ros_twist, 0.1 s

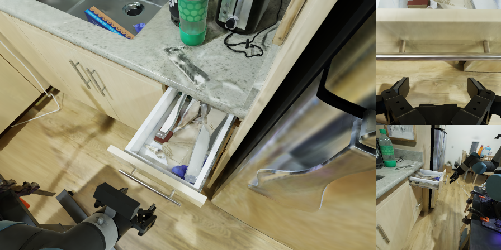R 422 -214 51, 51 12 -85, 21 -98 -2, 83. Camera 457 -361 640, 34 29 -89, 64 -77 0

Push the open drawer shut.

twist: {linear: {x: 0.055, y: 0.009, z: -0.010}, angular: {x: 0.00, y: 0.00, z: 0.00}}
gripper: {position: 0.085}
